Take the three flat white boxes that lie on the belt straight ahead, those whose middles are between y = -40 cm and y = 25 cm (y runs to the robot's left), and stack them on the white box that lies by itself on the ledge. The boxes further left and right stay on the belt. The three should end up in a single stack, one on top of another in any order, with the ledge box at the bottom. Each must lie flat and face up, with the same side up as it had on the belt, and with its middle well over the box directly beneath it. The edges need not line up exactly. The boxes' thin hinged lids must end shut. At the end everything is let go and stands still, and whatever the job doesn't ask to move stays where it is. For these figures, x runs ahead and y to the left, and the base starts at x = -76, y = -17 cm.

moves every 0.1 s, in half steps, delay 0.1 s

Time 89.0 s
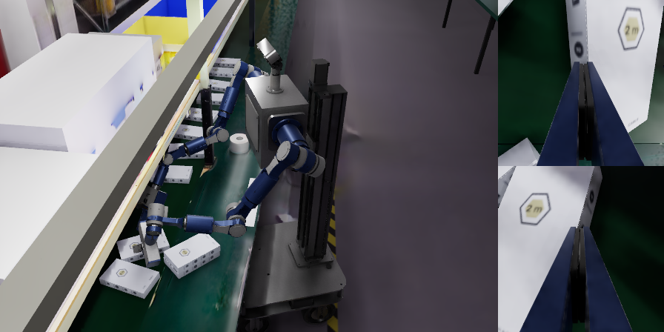C535 R383820597465572440441533573000e464758693 L396819567469582548474444578000e487764548 E500534

R498528500 L499532504499500506500
R501520494 L497520505
R504512491 L498514510
R505504489 L495504511
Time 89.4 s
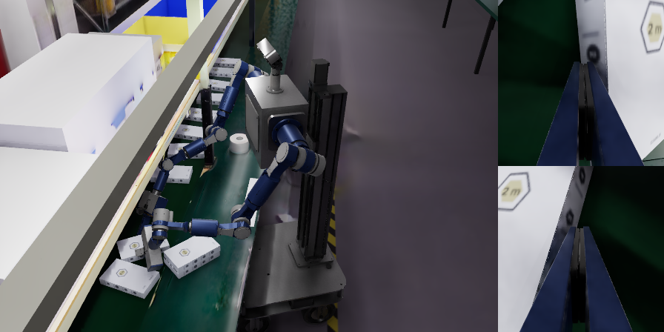C535 R383825597465572440441533574000e462757693 L396824568467581548475444579000e490768550 E500534

R505498487 L495498511
R507496489 L495498513
R506494491 L495498511
R507494489 L498496510
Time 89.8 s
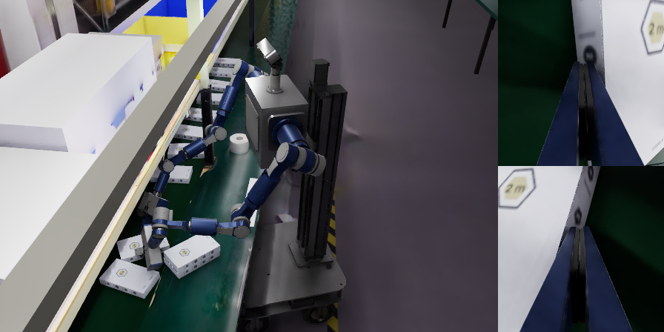C535 R384825595465572441441532574000e462756692 L395824569467582546475445580000e490768551 E500534

R507494489 L498494510
R506488493 L498490510
R504484493 L498486508
R504476493 L500476508
